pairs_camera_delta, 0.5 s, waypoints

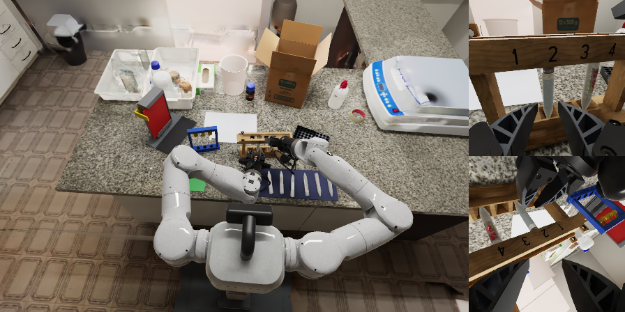R 162 -79 1124, -58 -24 78, -79 -7 -61, 40. L 112 -22 1222, 18 -65 73, 98 18 -9, 35. Camera 1079, 1 -54 -84

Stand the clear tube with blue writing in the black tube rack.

R: position x=-6 y=-13 z=+4 rotation rx=+9.0 ry=+2.4 rz=-20.0 grip=-1 | L: position x=+0 y=+0 z=+0 grip=+1
